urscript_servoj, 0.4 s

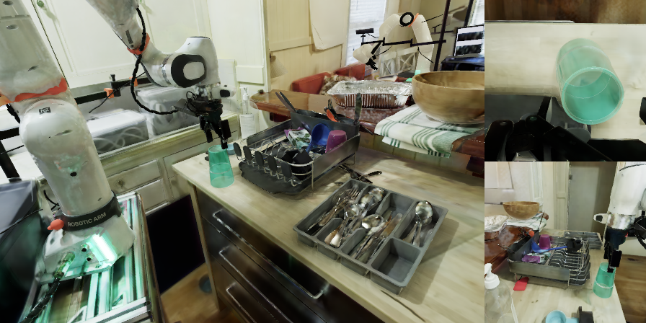R joints 11 -7 15 -151 3 146 7, 386 187 146, 1 1 -100, -28 96 1, 85. Camera 172 -647 495, 30 84 -44, 92 -38 -10
servoj([0.1925, -0.1199, 0.2621, -2.6378, 0.0497, 2.5448, 0.1257])
rq_move(0)

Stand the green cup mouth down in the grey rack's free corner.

servoj([0.1919, -0.1115, 0.2594, -2.6293, 0.0420, 2.5360, 0.1202])
